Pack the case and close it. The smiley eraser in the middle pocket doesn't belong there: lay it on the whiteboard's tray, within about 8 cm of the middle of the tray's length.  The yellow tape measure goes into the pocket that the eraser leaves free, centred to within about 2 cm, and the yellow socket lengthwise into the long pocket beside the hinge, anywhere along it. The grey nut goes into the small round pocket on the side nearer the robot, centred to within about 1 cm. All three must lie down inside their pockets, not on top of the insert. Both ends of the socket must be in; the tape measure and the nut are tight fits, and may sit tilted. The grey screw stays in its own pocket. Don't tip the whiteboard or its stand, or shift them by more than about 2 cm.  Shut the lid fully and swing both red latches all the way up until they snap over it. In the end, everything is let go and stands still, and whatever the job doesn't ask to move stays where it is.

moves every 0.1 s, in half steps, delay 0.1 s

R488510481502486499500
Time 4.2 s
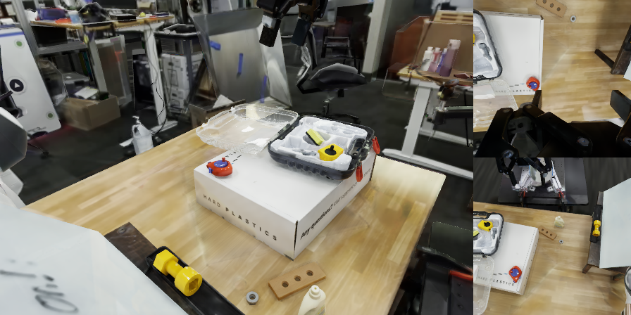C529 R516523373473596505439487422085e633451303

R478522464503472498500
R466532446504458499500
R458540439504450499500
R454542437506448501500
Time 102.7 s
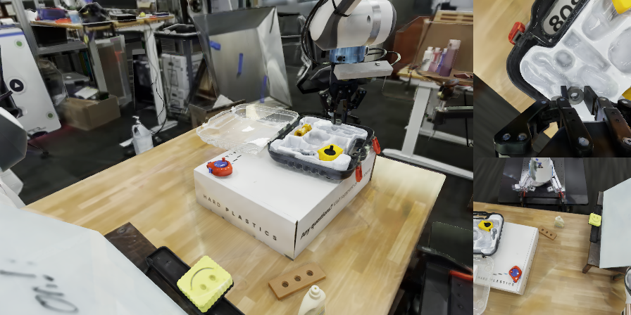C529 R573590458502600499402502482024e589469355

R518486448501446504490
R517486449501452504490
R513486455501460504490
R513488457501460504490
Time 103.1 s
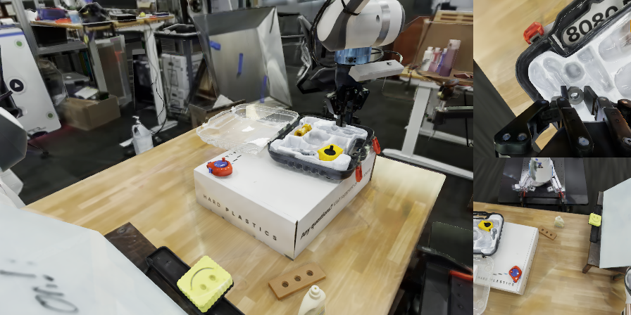C529 R575590454502600499409501460024e592466353

R512492460501458504490
R509492465501464504490
R508496471502468503490
R506500475502470503490
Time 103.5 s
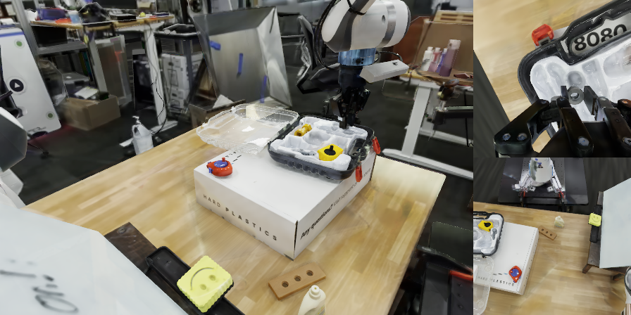C529 R576591452502600498417500444024e594465352

R503498478502478503490
R503494478502486503490
R503490480502492503490
R503490480502496503490
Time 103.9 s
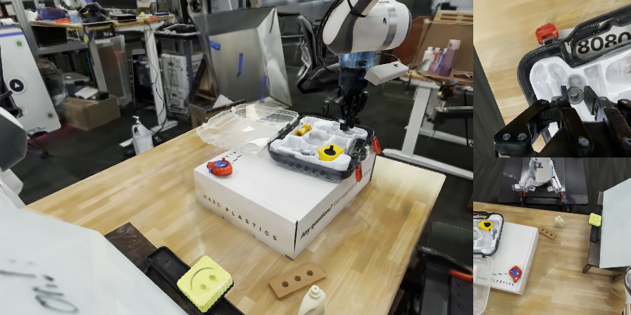C529 R576592452501600499421500438024e594465352

R504488482
R504488482
R504488482
R503490485
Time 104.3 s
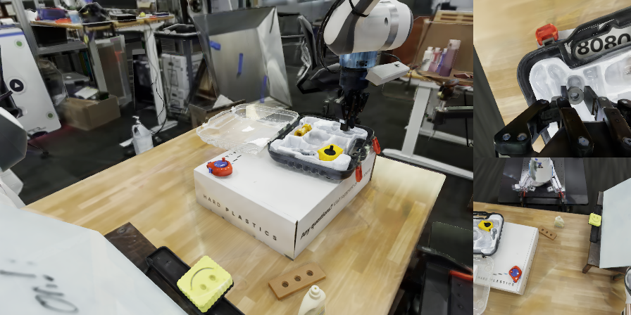C529 R577591451501600499422500438024e595464351

R501494489
R501498494
hold
R501504504
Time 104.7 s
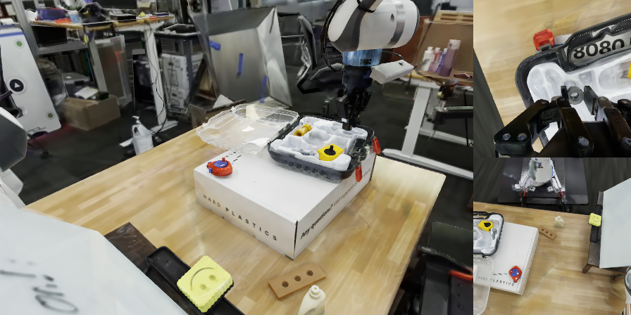C529 R577590449500600500422499437024e596462349

R499504506
R499504506
R499504506
R500504507
R500504507
R500504507
R499504506
R499504506
R499502506
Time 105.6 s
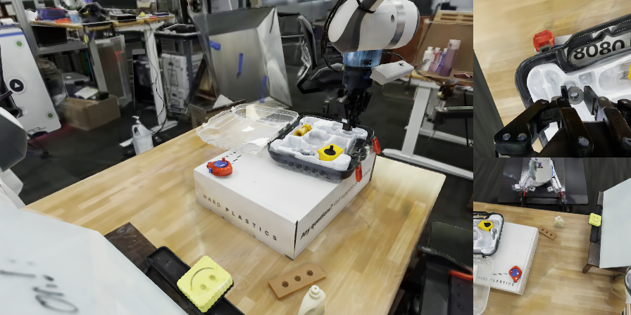C529 R577590449500600500422500437024e596462349

R498500507
R498498504
hold
hold
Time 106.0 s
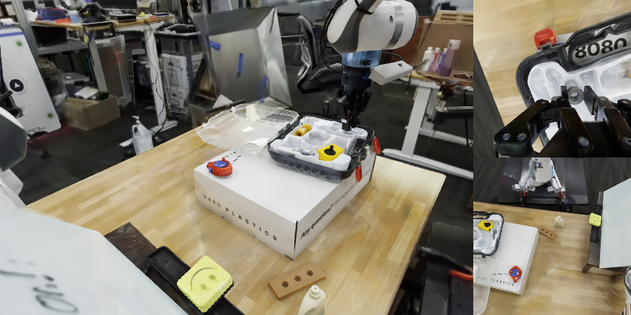C529 R577590450500600500422500437024e596463350

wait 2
R502502496
R505506494
R505508494
R505512494
R505510494
R504508495
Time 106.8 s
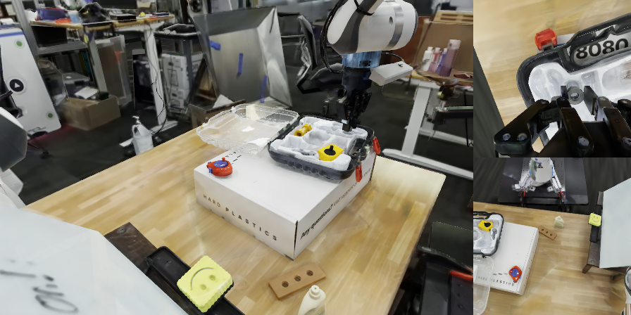C529 R577591449501600499422500437024e596463350

R501504494
R499502496
R499502496
R499502496
R499502496
R499502496
R499502496
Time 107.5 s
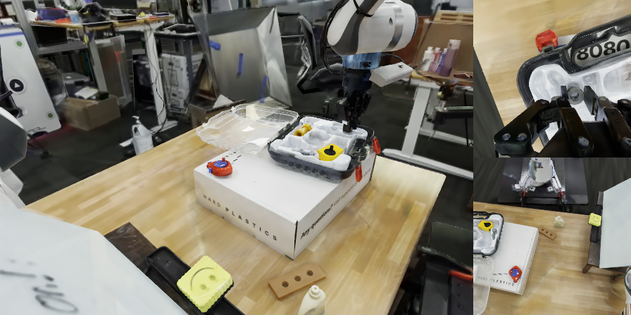C529 R578592449501600499422500437024e596463350

R499500496
R499500496
R498498497
R498498497
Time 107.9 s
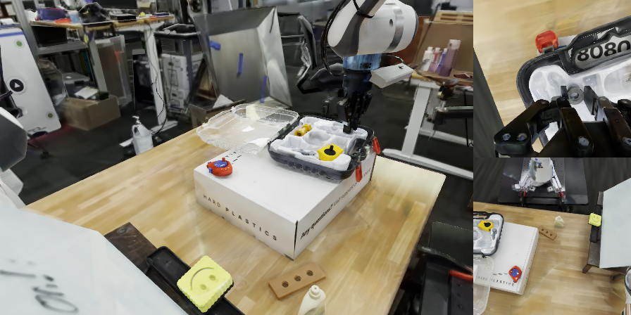C529 R578592449501600500422500437024e596463350

R498496497
R499496498
R499496498
R499496498
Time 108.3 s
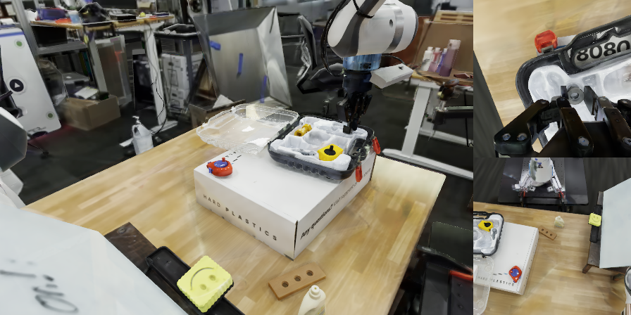C529 R578592449500600500422500437024e596463350

R500496497
hold
hold
hold
hold
